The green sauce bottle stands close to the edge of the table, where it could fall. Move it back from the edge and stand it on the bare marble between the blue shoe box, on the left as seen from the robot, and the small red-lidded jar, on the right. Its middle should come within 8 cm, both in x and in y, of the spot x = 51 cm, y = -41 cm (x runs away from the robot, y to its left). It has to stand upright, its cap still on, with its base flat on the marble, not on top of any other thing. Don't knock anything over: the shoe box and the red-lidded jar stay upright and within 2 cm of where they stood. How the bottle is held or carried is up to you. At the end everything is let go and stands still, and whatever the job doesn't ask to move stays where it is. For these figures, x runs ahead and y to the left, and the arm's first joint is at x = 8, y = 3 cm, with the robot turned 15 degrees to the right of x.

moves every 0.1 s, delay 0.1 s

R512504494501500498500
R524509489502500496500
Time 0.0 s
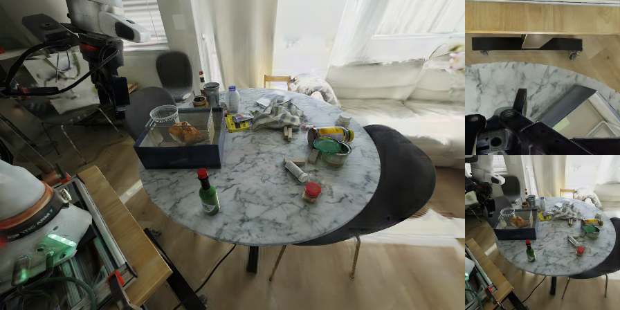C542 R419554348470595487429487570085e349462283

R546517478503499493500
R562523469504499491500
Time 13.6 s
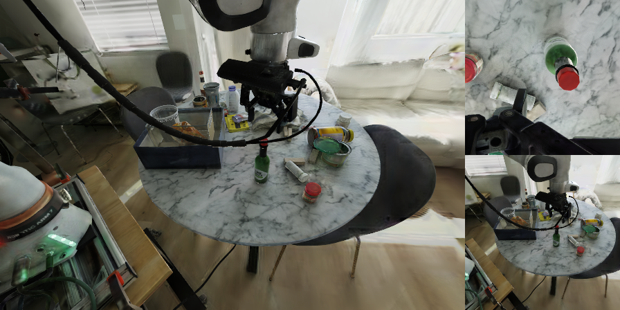C542 R516572349500600500426500567085e406467325

hold
R502501500
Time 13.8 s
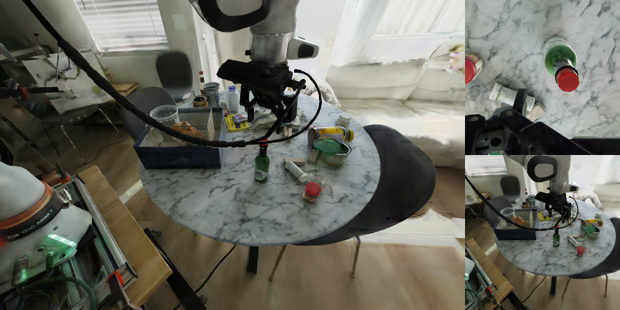C542 R516572349499600500426500567085e406467325

R502501500
R502501501
R502501500
R502501500
R502501501
R502501501
R502501500
R502501501
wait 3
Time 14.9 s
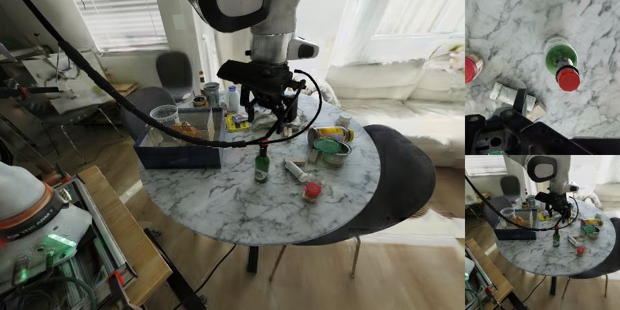C542 R516572349500600500426500567085e406467325

hold
hold
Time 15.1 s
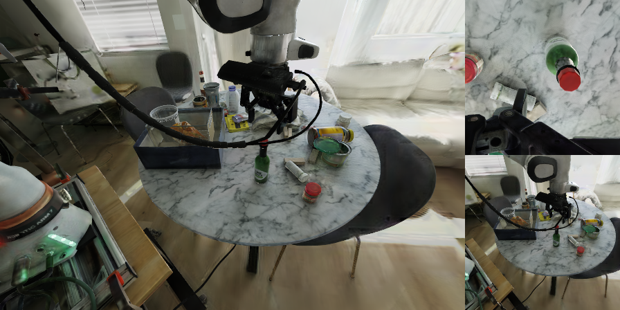C542 R517572349500600500426500567085e406467325

done
